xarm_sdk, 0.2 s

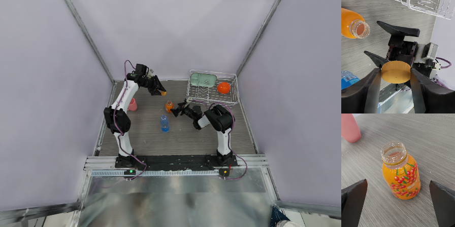R 388 -9 96, 66 75 -1, 72 -65 -24, 84. L 416 83 252, 33 -66 -68, 9 -69 72, 39. Camera -169 17 958, 50 1 -87, -1 -100 -2
right.set_servo_cartesian([388.2, -8.7, 96.0, -93.0, -75.9, -38.5])
right.set_gripper_position(825)
left.set_servo_cartesian([416.4, 82.7, 252.3, 133.3, -9.5, 17.6])
left.set_gripper_position(380)

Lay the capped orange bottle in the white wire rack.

right.set_servo_cartesian([386.1, -7.5, 88.6, -91.4, -83.1, -39.6])
right.set_gripper_position(829)
left.set_servo_cartesian([425.7, 92.0, 245.3, 137.5, -2.8, 23.3])
left.set_gripper_position(280)
